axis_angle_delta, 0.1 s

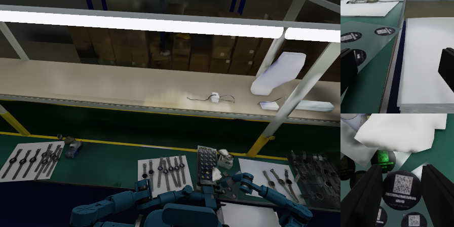R 464 -331 56, 28 22 -94, 62 -78 0, 31. L 344 -318 15, 10 -96 -27, -100 -10 0, 72. Camera -73 59 1272, 70 5 -71, 9 -100 3

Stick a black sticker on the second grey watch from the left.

right position: 1.2 3.9 0.7; rotation: 0.63 -0.40 0.67 2.3; gripper: 2.0
left position: 0.0 0.0 0.0; rotation: 0.41 -0.91 -0.04 0.1
